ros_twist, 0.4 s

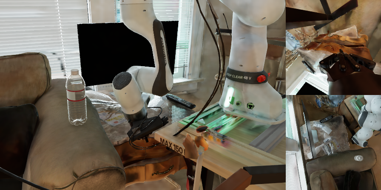R 296 183 244, 11 -43 -90, 41 84 -36, 0. Camera -329 780 781, 68 -63 -36, -68 -73 0

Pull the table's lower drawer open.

twist: {linear: {x: 0.032, y: -0.019, z: -0.164}, angular: {x: -0.17, y: -0.43, z: -0.02}}
gripper: {position: 0.000}
